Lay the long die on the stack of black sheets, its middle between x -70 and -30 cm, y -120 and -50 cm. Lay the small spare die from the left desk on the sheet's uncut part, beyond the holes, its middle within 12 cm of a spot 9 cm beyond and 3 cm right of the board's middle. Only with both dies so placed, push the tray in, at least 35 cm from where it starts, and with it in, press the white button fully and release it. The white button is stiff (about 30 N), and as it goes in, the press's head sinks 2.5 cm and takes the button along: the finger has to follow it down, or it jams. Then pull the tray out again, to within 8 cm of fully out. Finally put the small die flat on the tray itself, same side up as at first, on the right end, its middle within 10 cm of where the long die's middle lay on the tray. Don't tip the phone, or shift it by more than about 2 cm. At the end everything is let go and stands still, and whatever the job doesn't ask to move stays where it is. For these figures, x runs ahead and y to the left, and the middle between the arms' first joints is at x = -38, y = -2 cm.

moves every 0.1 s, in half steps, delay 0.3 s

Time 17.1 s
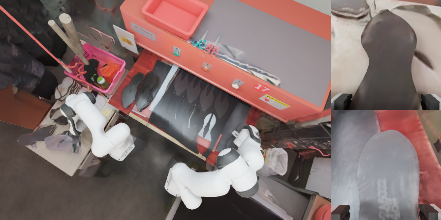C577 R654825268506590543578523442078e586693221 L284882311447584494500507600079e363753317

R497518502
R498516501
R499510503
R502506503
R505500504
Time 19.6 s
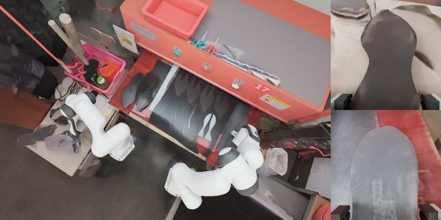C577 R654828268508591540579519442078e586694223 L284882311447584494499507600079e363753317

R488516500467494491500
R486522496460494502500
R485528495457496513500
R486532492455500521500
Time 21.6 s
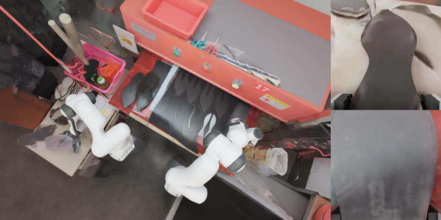C577 R653832269500600499582500443078e574700244 L284882311447584494499507600079e363754317

R500500500500500500460
R500500500500500500460
hold
hold
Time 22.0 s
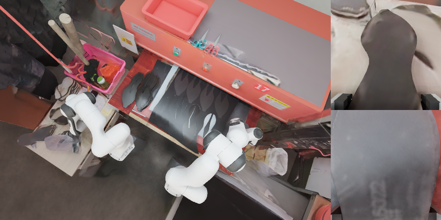C577 R653832269500600499582500443075e574700244 L284882311447584494499507600079e363754317

R502488499 L503492501505504501490
R502476499 L501484502509506504490
R501454495 L501470502513508506490
R502432492 L501456502516510507490
R501412490 L500418500512508505490
R498394492 L497382499509506504490
R492394493507500500490 L493354500506504503490
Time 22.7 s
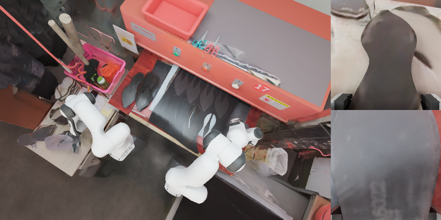C577 R654831268500600497582499443075e574699244 L285882311445584497501504600079e362752316

R485414495507500500490 L484360500507504505490
R480424493507500500490 L478346499507504508490
R479432491507500500490 L480346493505502509490
R481442495507500500490 L482346489504502507490
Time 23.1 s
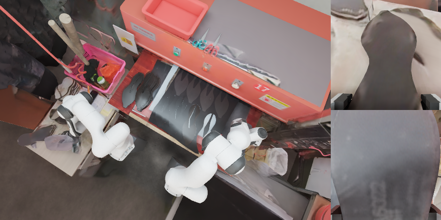C577 R656822266500600497582498443075e571695242 L287876312447585500503502600079e361746314

R482450497507500500490 L483350487501504506490
R484458500507500500490 L483360487501504506490
R482462501 L484370484501504506490
R485464502 L484382484501504506490
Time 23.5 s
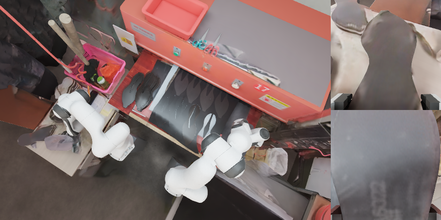C577 R656818265500600497582498443075e570692239 L286865313446584501502500600079e362736313

R485464502 L484392484499504505490
R488464503 L484400484499504505490
R491468505 L483406487500504507490
R496476505 L483408487500504507490
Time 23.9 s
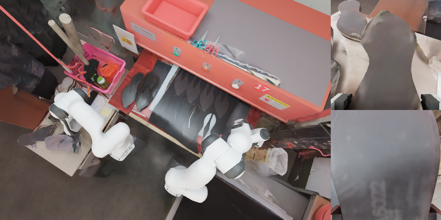C577 R655818265500600497582498443075e569691238 L286857313447585501502500600079e363728312

R499488503 L484408488500504507490
L482408489500504507490
R503506501 L482412489501504509490
R504508500 L481416488501504509490
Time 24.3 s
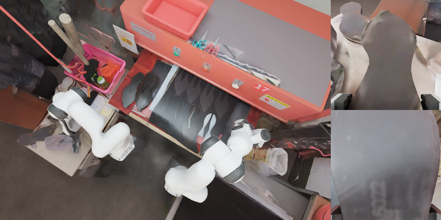C577 R653813265500600500582500443075e567688235 L287853313447585501502500600079e364724311

R505506501 L483422487500504507490
R506506503 L483426487500504507490
R506506503 L481428488500506507490
R506506503 L480428489501506509490
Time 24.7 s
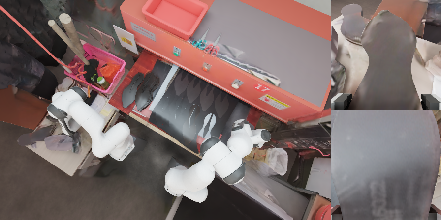C577 R653813265500600500582501443075e567688235 L287851313447585501502500600079e364722311

R506506503 L482432492502504508490
R506504503 L484442500504502507490
R506504503 L489456509506502506490
R506502503 L493472511505502504490
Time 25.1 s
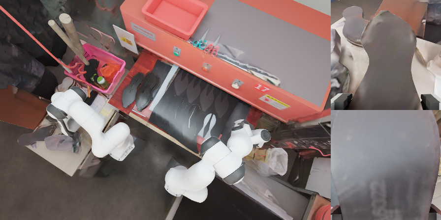C577 R653813265500600500582500443075e567688235 L286848311447584500503502600079e365720310

R506500503 L496490509
R504500502 L496502505
L497508502
L497510502
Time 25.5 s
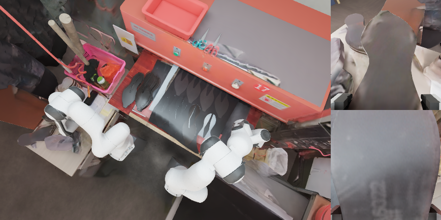C577 R653813265500600500582500443075e567688236 L285841311445583502504500600079e366715308

L497510502
L497510502
L496508500
L496508500
L493506500
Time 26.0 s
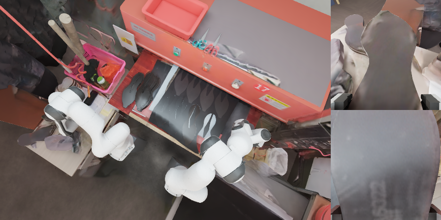C577 R654813266500600500582500443075e568689236 L285841312445583502504500600079e366715308

L492502502
L492500502
L495500503
hold
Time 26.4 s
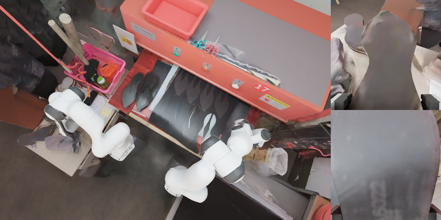C577 R654813266500600500582500443075e568689236 L285842311445583502504500600079e366716308

hold
hold
hold
hold
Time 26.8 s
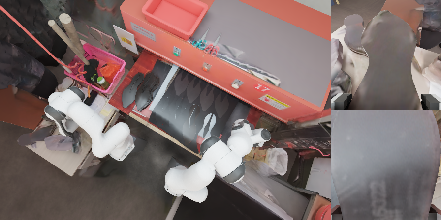C577 R654813265500600500582500443075e568688235 L284842312444583503504500600079e366715308

hold
R491500473500504500490 L517476506499502498490
R484500444500508500490 L536454514499506498490
R478500418500510500490 L555432519500510496490
R472496403502512499490 L571414524499514494490
R467490399503512501490 L583402524498516492490
R471484425504508500490 L572416514496512493490
R469482426504508500490 L577418509495512491490
R468482424504506500490 L581422509495512491490
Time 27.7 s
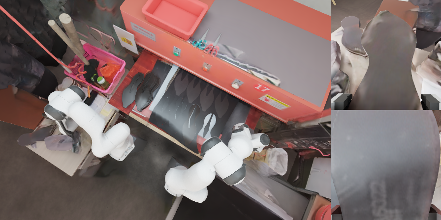C577 R652816253500600497578499437075e568687233 L289836316445583506509499600079e370709308

R466484413503506498490 L588422512494514490490
R472486426 L577434509494510490490
R470486423503504498490 L582434511496510489490
R470486420504504500490 L588434512497512490490
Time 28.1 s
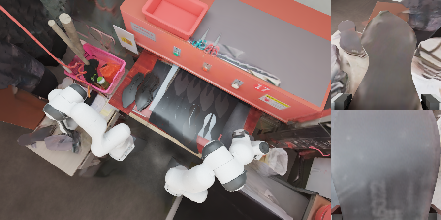C577 R649816242499600498573499432075e567684228 L297826319446583509515499599079e378700306

R467486411504504500490 L594430515497512490490
R473484425503502498490 L582442511497510490490
R472484424505502497490 L587444515497510490490
R471486422505504497490 L592446516497510490490
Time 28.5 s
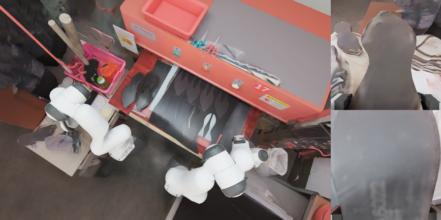C577 R646816231499600498569499428075e566681224 L306818323448584511521500598079e386692303

R469486414505504497490 L599444519497512490490
R473488428 L587454515498510492490
R472488424503502498490 L592460519499510491490
R471488422503504498490 L596462519499510491490
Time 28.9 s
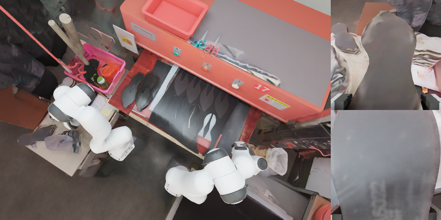C577 R643816220499600498565499424075e566679219 L315812327449585513525501597079e396685301

R471488413503504498490 L601464520499512491490
R475488429 L588470516499510491490
R474488427505502497490 L593476521498512489490
R475490424505504497490 L594480522498512489490
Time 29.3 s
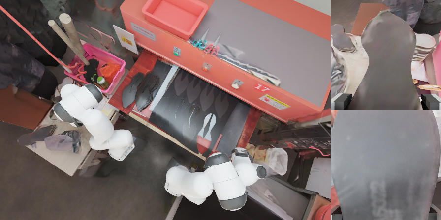C577 R640815208499600497561499420075e565678214 L326806332450585514529501596079e406681299

R472490415505506497490 L600482526499512491490
R475490429 L585488523499510491490
R476490426504502495490 L587492524499510491490
R475490424502502496490 L586494522500510493490
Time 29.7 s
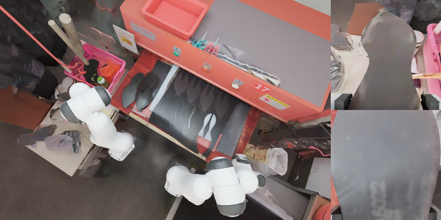C577 R637815198498600498557499418075e565677210 L336803336451586516533501594079e416678296

R473492416502504496490 L591494526499512494490
R476492431 L576498521499510494490
R476492426502502496490 L577498522497510495490
R477492423504504495490 L577498522496510498490
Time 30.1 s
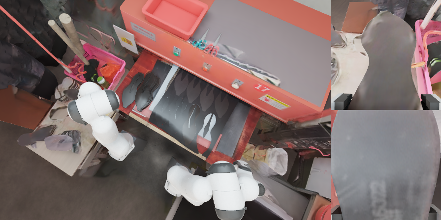C577 R634815185498600498552499414075e565676205 L349800341453586519538500593079e426676293

R475494413502506496490 L581494525496510500490
R480494429502504496490 L565496520494508501490
R478494425502504496490 L565494520495508503490
R478496425504504495490 L566492522496506505490
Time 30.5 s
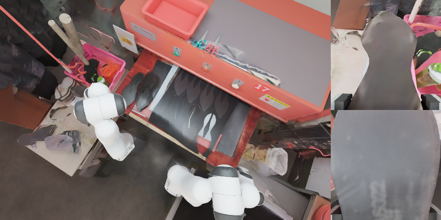C577 R631815174498600498547499412075e565675202 L362800347457588523542497591079e435676290

R475498415504506495490 L575488526496506505490e637542477
R480500429502504496490 L560490521496502505490e626542478
R482510428502504496490 L564486523497504506490
R483520427501504497490 L564482528500504507490
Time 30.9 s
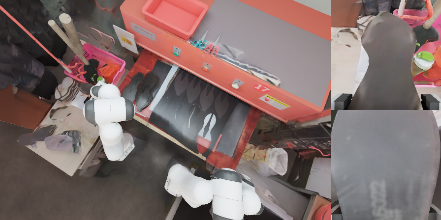C577 R627815163498600499542500409075e566675198 L373800351460588524547498588079e445678288

R484530417499506498490 L573482532500504507490
R490528427 L558484524501502506490e613554456
R494544430495502499490 L561484522500502507490e614560449
R497560435 L565482520500502507490
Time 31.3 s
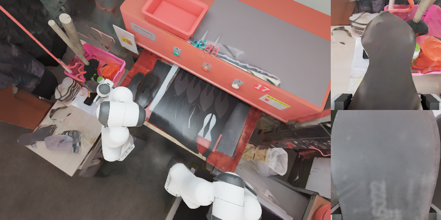C577 R624816154500600501538502408075e567676195 L383799355461589525551499586079e457681284

R495574436496500500490 L576480523500504507490
R495566443 L559480519502502508490
R496574449 L563480517502502508490
R501582458 L565482516500502507490
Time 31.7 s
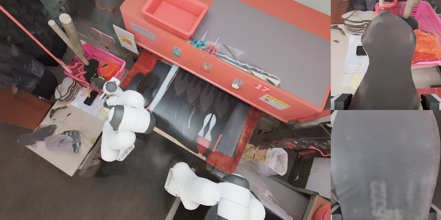C577 R622821146501600502534501406075e574679193 L394799359462589526554499584079e468686279

R503592461496498500490 L574482517500504507490
R502580467 L556482514500502507490
R500584468 L561482514501502509490
R500590472496496500490 L564482512501502509490
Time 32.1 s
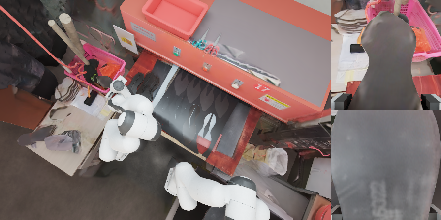C577 R621832140500600501533501406075e585687189 L408798363463588528558498581079e476691270

R501598474496496498490 L574482513500504507490
R499582478496494498490 L558484508501502509490
R498586476497494499490 L561484506501502509490
R497588474496496500490 L563484505501502509490
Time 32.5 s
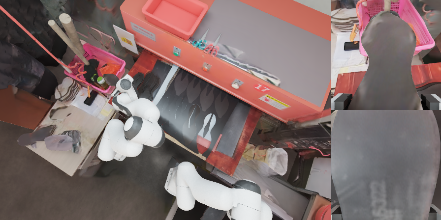C577 R621844137500600501532501405075e594696183 L420798365464588530562498579079e481695264

R498596476 L575486506501504509490
R495580480496496500490 L560486505501502509490
R494586481 L564488503501502509490
R494588481496496500490 L565490502502502511490
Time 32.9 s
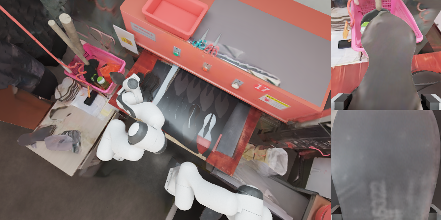C577 R622855135500600502532501405075e599706176 L432797367465588532565499576079e485699257

R494596481 L574490501502504511490
R492580482 L558490501502502511490
R491574484 L561490497503502510490
R492568486 L565492497502502511490
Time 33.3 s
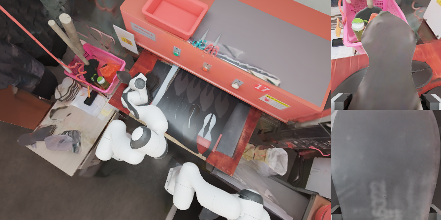C577 R622865134500600502533502405075e603715170 L442797368466588533568499573079e486702252

R491566489 L574492497502504511490
R491552492 L560492496502502511490
R490544494 L562492495503502510490
R488536495 L563492494503502510490
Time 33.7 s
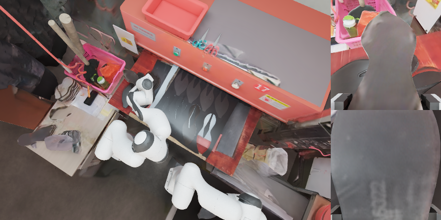C577 R622877132500600502533501405075e605725163 L456797369467588535572499569079e488705247

R489532497 L572492493503502510490
R487524498 L556492493502500511490
R487524498 L560492491503502512490
R486524499 L563494489504502511490
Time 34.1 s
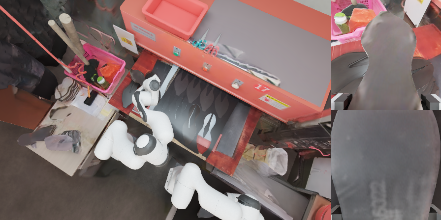C577 R622882131500600501533501405075e606731161 L468797368469587537575499566079e489708243

R486526499 L574494488504502511490e510536465
R484522500 L557494490504500511490e507532468
R484516500 L560494488503502510490
R484510500 L562494487503502510490
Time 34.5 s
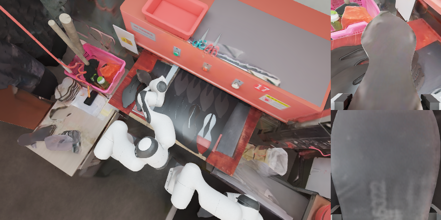C577 R623885131501600501533501405075e606733160 L478798367469587539578499563079e490710240

R484508500 L570494485503502510490
R484508500 L555492487504500511490
R484508500 L559494487504500511490
R484508500 L562494487504502511490
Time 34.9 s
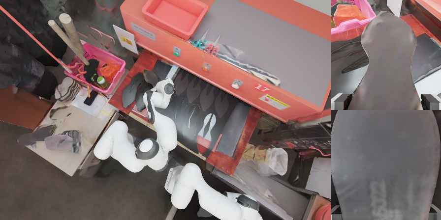C577 R623886131501600501532501405075e606735159 L492799365471587541581500559079e490712237

R487506501 L571494487504502511490
R491504501 L557492490504500511490
R496502500500498500514 L559492489504500511490
R496502500 L563494489507502512490
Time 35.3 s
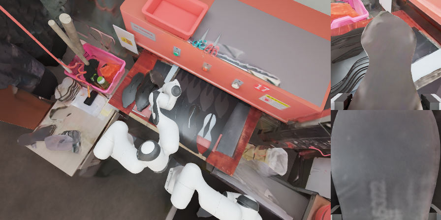C577 R621887131500600500534500406075e606736158 L504800363472586542584500555079e491715235

R496502500e503502505 L572494489507502512490
R496502500e504502507 L557494490507500512490e508528491
L559494489506500510490e509526492
R502502503 L562494492504500511490
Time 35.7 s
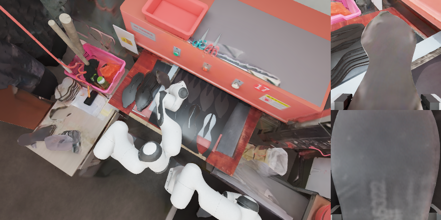C577 R621887131500600500534499406076e605736158 L514800361473586543586501551079e492718234

R502502503 L571494491504502511490
R502502503 L556492498504500511490
R502502503 L560494500506500510490
R503504505 L563496501506500510490
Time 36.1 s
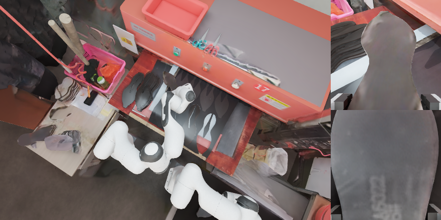C577 R620887131500600499534499406077e605736158 L528801358474585546588502547079e493720234

R505502504 L573496499506502510490
R503502505 L558496501504500511490
R502494503 L562494499504500511490
R501486502 L564494500506500510490
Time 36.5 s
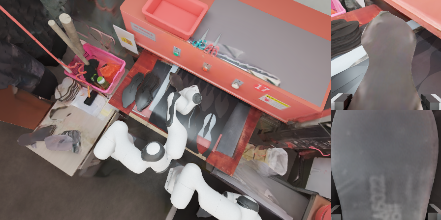C577 R620887131500600499534499406077e605736158 L539802356476585547590502543079e494723235

R501478502 L575494498506500510490
R500476500 L560492500506500510490e514522524
R501468502 L561502502506498510490e517528529
R498460504 L565512504506498510490
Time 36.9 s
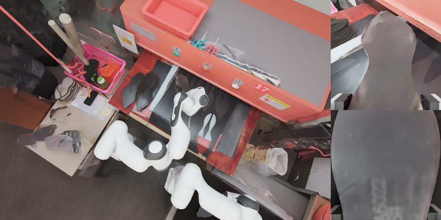C577 R621887131500600499535500406077e606736159 L551803354477584549592503538079e496726237

R497454502 L572518505506498510490
R497456502 L555514508506496510490
R496440505 L552526510506494510490
R495424507500506500500 L551536512506492510490
